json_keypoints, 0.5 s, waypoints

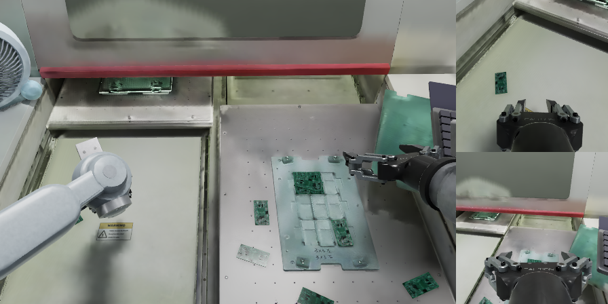R 538 -201 359, 81 14 -57, 16 -99 -3, 101. L 625 318 75, 42 22 -88, 48 -88 1, 44. Camera 115 50 857, 65 -1 -76, -2 -100 0
{"right": {"points": [441.7, -218.2, 427.6, 529.1, -141.2, 360.5, 547.9, -260.6, 357.0]}, "left": {"points": [574.6, 292.0, 180.8, 640.5, 290.0, 75.6, 610.0, 346.5, 75.0]}}

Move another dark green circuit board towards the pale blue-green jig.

{"left": {"points": [582.2, 395.8, 143.1, 649.8, 406.5, 39.2, 609.7, 458.2, 39.0]}}
